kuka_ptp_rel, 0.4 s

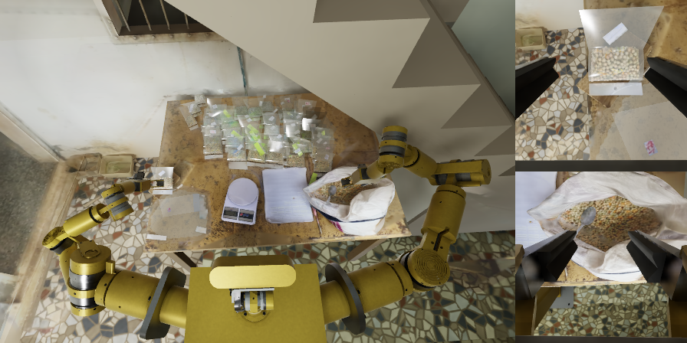R joints -1 40 42 -117 88 130 72, 391 -407 277, 30 -8 -95, 3 -100 9, 56. L joints 48 37 -45 -121 -37 94 -60, 517 480 121, 55 1 -83, -5 -100 -4, 89. Camera -98 -10 1268, 49 -1 -87, -3 -100 -1

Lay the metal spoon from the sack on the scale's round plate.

R: PTP_REL {A1 0.35, A2 7.64, A3 -10.37, A4 3.85, A5 -4.88, A6 -4.92, A7 22.94}
R: GRIP(35.9)
L: PTP_REL {A1 -6.54, A2 48.59, A3 -40.91, A4 0.00, A5 47.65, A6 38.06, A7 58.03}
L: GRIP(91.0)
